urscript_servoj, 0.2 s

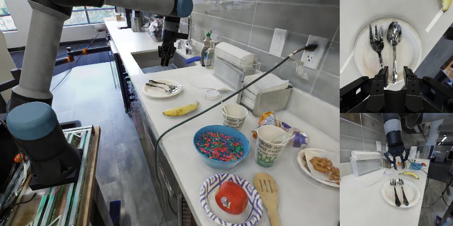R joints -151 -60 73 -87 -89 76, 477 425 158, -25 -11 -96, -70 -67 25, 28. Camera 308 -531 490, 15 82 -55, 98 -21 -4
servoj([-2.6345, -1.0542, 1.2723, -1.5205, -1.5453, 1.3227])
rq_move(171)

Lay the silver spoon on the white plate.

servoj([-2.6344, -1.0559, 1.2698, -1.5210, -1.5453, 1.3234])
